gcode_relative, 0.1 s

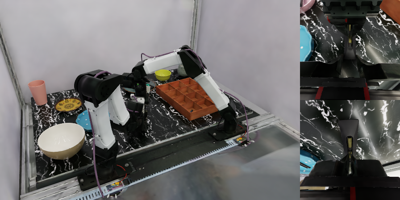R 281 30 31, 9 -8 -99, -56 -83 2, 3. L 217 73 19, 73 -50 -47, -56 -83 1, 44. Camera -633 421 705, 78 -37 -51, -44 -90 0

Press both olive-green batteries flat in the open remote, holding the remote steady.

T1 G91 G1 X-1.2 Y-1.6 Z-5.7 A-0.8 B0.6 C0.0 S2.6
T2 G91 G1 X0.0 Y0.0 Z0.0 A0.0 B0.0 C0.0 S30.0
